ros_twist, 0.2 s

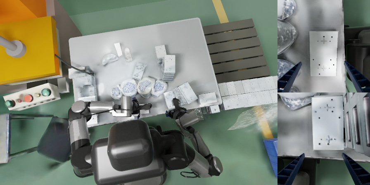R 168 -341 47, 31 2 -95, 9 -100 0, 91. L 220 -74 68, -2 -27 -96, -100 5 0, 101. Camera 160 -79 1184, 16 -2 -99, -17 -99 -1

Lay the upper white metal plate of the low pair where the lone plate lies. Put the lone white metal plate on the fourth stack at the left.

right_twist: {linear: {x: -0.006, y: -0.010, z: -0.006}, angular: {x: 0.03, y: 0.05, z: -0.02}}
right_gripper: {position: 0.090}
left_twist: {linear: {x: -0.001, y: -0.006, z: -0.004}, angular: {x: 0.03, y: -0.01, z: -0.03}}
left_gripper: {position: 0.101}
